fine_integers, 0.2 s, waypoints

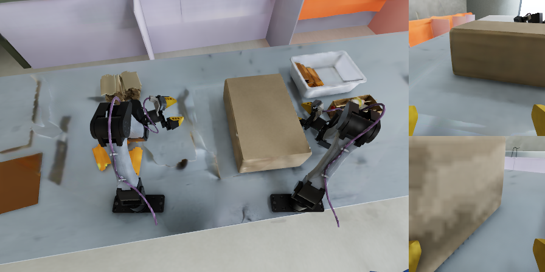R 411 -386 63, 74 67 -7, 67 -74 -1, 93. L 381 168 121, 35 -94 -2, -94 -35 1, 93. Camera -189 40 879, 50 1 -87, 0 -100 -1
41116,-38569,6344,-18694,-7035,-17281,9300,38140,16827,12086,14920,-10189,14475,9300

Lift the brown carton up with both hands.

39971,-36280,6226,-17845,-7504,-16423,9300,38210,16837,12025,14973,-10237,14440,9300
